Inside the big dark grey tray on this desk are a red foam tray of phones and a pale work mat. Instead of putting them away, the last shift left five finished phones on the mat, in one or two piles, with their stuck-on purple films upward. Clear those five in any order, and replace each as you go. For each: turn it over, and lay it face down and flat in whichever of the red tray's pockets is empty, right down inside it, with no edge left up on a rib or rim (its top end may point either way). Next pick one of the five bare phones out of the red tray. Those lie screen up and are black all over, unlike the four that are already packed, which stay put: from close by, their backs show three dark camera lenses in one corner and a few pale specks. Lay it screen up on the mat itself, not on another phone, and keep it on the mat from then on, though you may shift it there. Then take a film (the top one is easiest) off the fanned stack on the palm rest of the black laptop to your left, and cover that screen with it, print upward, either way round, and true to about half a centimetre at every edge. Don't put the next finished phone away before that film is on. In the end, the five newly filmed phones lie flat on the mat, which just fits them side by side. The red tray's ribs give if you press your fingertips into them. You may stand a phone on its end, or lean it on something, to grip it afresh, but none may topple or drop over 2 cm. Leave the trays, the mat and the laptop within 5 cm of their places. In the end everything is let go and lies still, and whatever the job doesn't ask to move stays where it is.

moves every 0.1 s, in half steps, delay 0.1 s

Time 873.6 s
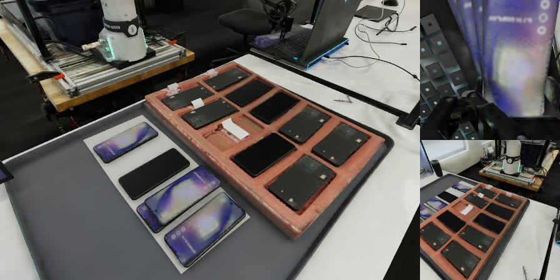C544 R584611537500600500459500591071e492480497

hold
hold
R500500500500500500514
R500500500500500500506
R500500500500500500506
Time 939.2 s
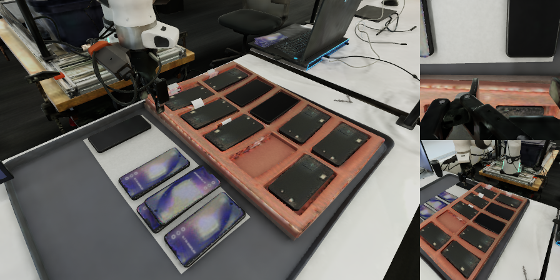C544 R471603390501600500434501575081e433450454

R630486582498510500500
R627486585499508502500
R623486588499508502500
R618486591499508502500
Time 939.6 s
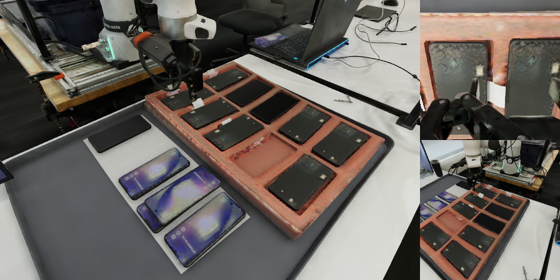C544 R492603403501600501436500577081e438450457

R618486591497506503500
R615484594496506501500
R615484598496506501500
R613486603496506501500
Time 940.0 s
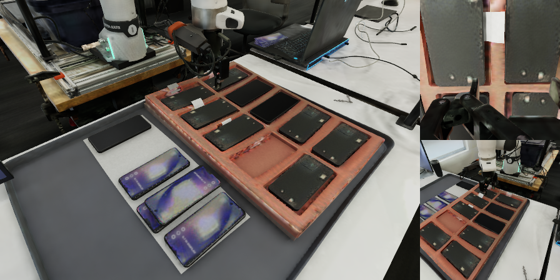C544 R509602419501600501437500578081e443450460

R610488608498508500500
R607490613498508500500
R604492617500508500500
R599494623500506500500
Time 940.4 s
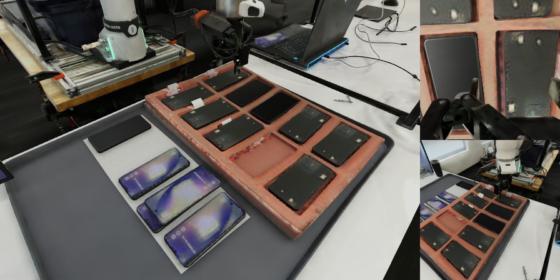C544 R525600439501600499439501579081e449450464

R596496628500506500500
R593496632502506500500
R591496635502508500500
R590496637502508501500e554520510
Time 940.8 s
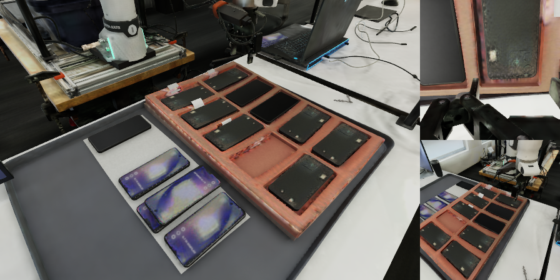C544 R537599460501600499441501580081e454451466

R590498637500508502500e558522511
R588498638500506500500
R587500636500506500500
R587502634500506500500
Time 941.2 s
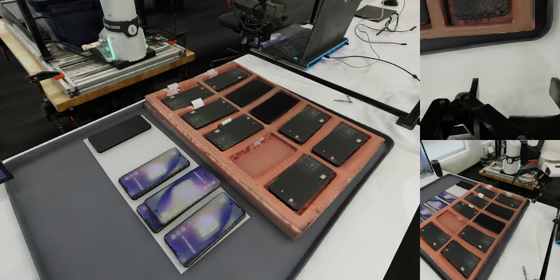C544 R547597479501600499442501581081e460453468

R589504633500508502500
R591506635500508502500
R592508637502508501500
R592510639500506502500
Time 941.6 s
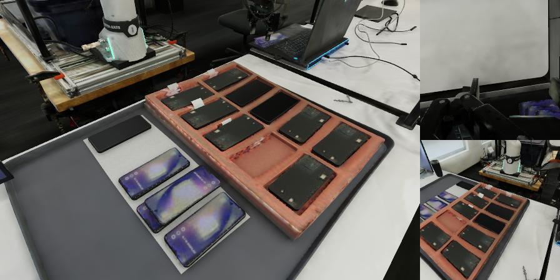C544 R557596499501600499443501582081e468458471

R590512639500506502500
R590514637500506502500
R589514633500508502500
R581516617500508502500
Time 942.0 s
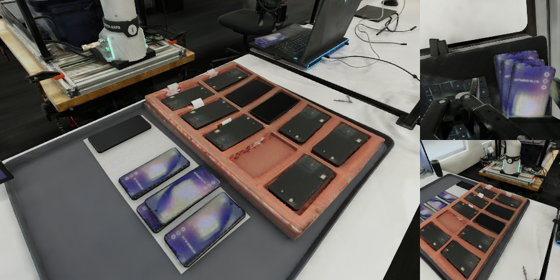C544 R568595520501600500445500583081e478464475

R573516600499506502500
R557518575e553550543
R546518555
R533518533
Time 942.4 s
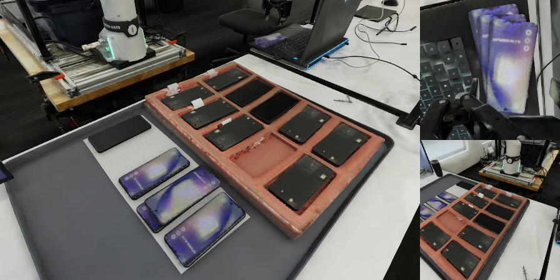C544 R576595532500600501446500584081e485470479

R521516520
R515514511
R510514508
R508512508
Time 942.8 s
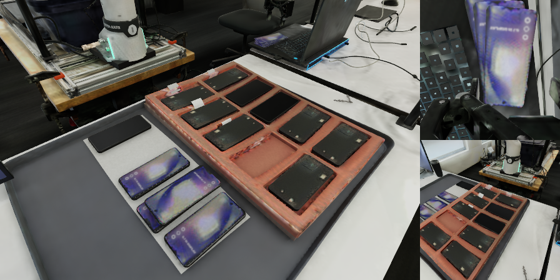C544 R578595534500600501446499584081e487472481

R506512509
R505510511
R504508507
R503504503
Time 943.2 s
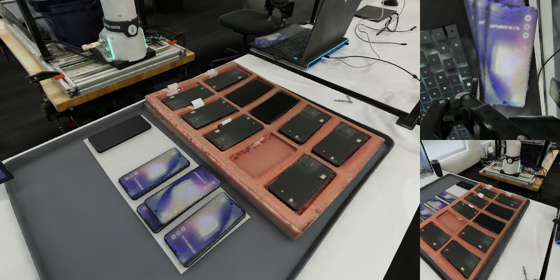C544 R578597535500600500447500585081e488473482

hold
hold
hold
hold
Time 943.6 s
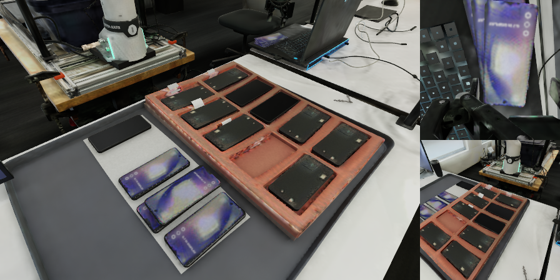C544 R579597535500600500447500585081e488474482

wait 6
R501518504500502500500
R506536507500504500500
R506538507
R510544508
R516544507501502496500
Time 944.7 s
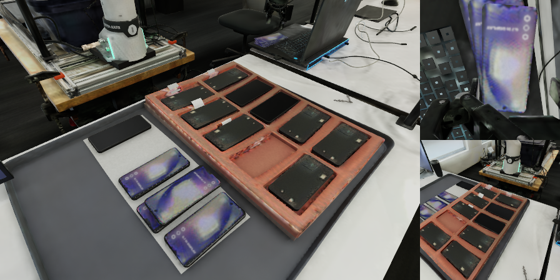C544 R577601535497600499448499586081e490475482

R520542508501502494500
R520538508501502494500
R521530510501502494500
R519526510501502494500
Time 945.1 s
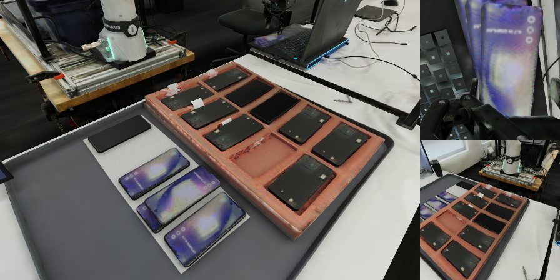C544 R577606535497600499449499586081e492478483

R519524510501500494500
R518522508503500493500
R518524508503500493500
R518524506501500494500
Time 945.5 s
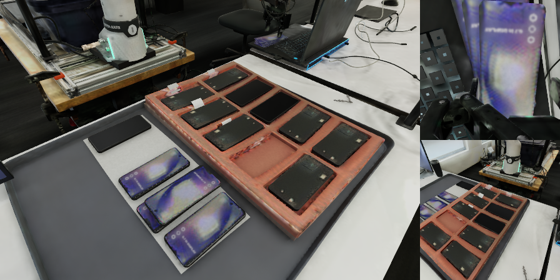C544 R578608535497600499450499586081e493479483

R518520506501500494500
R516516508501500494500
R516510508501500494500
R516508508501500494500
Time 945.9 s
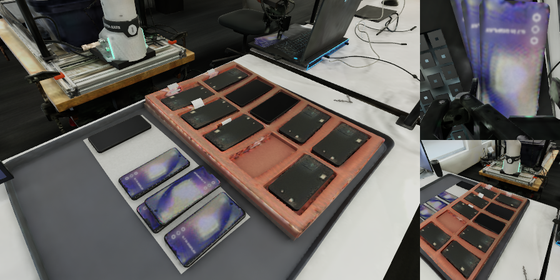C544 R578610535497600499450499586081e493480483

R516508507501500494500
R516508507501500494500
R514508505
R509506504
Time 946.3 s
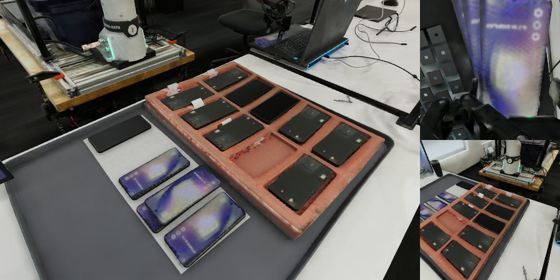C544 R579610535499600499450500586081e494481483

R505502503
hold
hold
hold
